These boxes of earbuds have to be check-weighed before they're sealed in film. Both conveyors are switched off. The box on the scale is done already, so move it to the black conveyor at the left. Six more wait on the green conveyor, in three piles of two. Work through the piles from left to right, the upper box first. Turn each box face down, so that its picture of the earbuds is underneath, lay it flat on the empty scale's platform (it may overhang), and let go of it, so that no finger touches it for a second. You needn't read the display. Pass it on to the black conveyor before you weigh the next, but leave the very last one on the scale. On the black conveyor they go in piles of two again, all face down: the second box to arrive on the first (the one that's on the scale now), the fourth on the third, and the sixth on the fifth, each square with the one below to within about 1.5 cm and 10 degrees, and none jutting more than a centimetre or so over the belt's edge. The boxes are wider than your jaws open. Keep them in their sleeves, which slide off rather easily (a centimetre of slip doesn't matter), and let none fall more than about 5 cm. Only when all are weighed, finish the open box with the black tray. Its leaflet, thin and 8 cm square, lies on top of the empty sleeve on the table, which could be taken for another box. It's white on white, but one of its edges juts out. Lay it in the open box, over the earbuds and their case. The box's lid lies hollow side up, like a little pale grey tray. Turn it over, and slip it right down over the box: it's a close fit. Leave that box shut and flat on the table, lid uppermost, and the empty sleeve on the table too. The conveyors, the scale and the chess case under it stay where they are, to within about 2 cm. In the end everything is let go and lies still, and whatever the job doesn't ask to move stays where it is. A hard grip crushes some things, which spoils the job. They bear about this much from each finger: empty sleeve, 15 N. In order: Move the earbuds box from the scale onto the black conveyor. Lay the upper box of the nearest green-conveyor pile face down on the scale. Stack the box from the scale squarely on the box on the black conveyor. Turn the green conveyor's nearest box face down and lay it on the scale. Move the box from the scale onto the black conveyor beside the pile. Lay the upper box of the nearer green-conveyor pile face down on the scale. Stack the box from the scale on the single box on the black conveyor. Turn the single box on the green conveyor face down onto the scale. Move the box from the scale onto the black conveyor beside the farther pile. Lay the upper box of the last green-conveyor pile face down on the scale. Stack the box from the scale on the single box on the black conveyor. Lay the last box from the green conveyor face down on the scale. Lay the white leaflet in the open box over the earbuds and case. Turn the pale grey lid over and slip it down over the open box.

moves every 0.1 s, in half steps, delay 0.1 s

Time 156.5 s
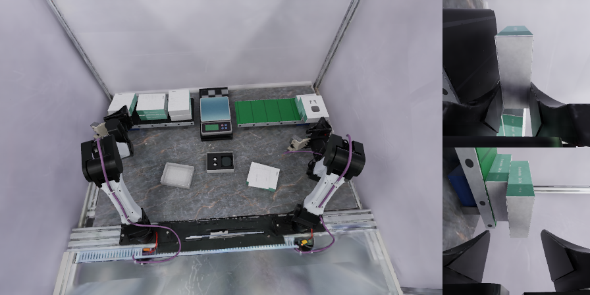C560 R607708406490503599499400503080 L386705427462515592499401515036

hold
hold
L500504500
L502504500
L502504500
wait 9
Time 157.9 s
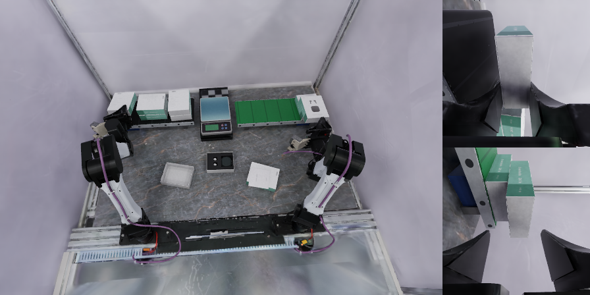C560 R607708406490503599499400503080 L386704427462514592499401515036

hold
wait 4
R499500514 L502508500
R498500526 L504516500
R498498538 L506522500
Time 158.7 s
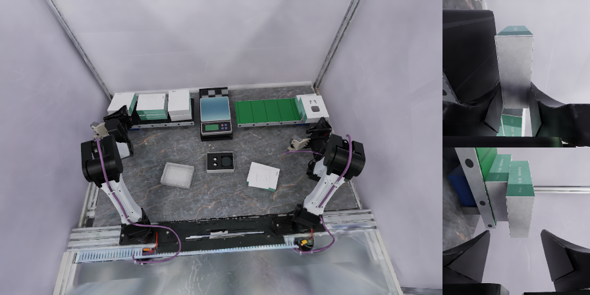C560 R608708406490502599499400502080 L386705427462515591499401516036

R499502544 L504526498500500500490
R496512536494500504500 L502512500
R492522532492500505500 L504502502
R494522530492500505500 L504498502
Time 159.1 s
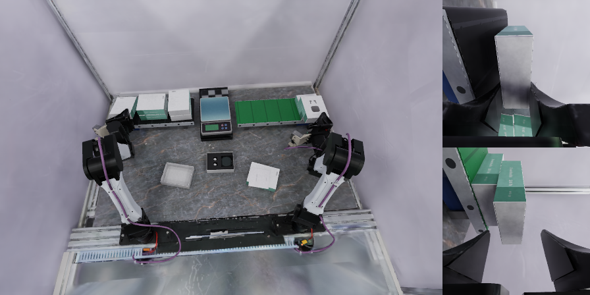C560 R608705411490500599498400500080 L387710427463518591498402518036

R494518532494500504500 L506502502
R494518528494500504500 L506502500
R494516526494502504500 L506500502
R493512524494502502500 L506498502
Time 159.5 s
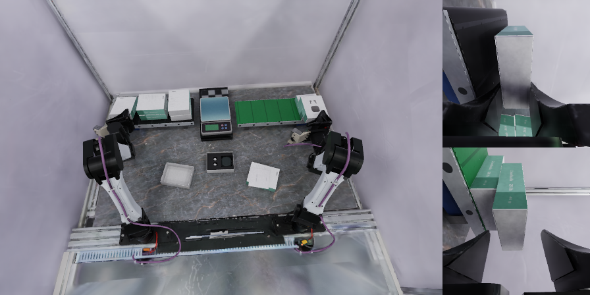C560 R608705413490500599499400500080 L387711427462516591498401517036

R492508526494500502500 L506498502
R495508524494500502500 L506498502
R495510520 L506498502
R495508516 L504498502
